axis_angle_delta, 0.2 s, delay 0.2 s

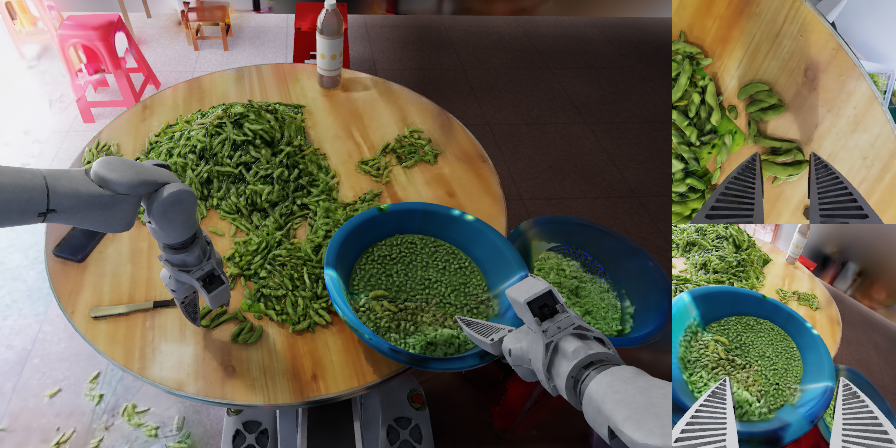R 363 -259 231, 76 2 -65, 34 -86 37, 119. L 457 238 44, 0 0 -100, -66 75 0, 56. Camera 37 20 825, 63 -4 -77, -3 -100 3

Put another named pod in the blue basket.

left position: 0.0 -0.2 0.4; rotation: -0.91 0.26 -0.31 0.4; gripper: 5.5
